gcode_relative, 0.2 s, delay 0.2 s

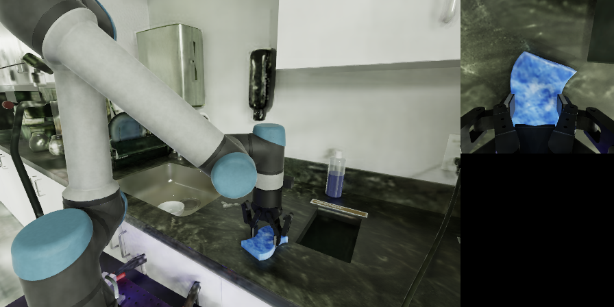R 372 -242 24, 0 0 -100, 4 -100 0, 51. Camera -109 -457 410, 79 54 -28, 56 -83 -1

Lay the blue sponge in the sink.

G91 G1 X17.6 Y38.2 Z24.1 A0.0 B0.0 C0.0 S11.6
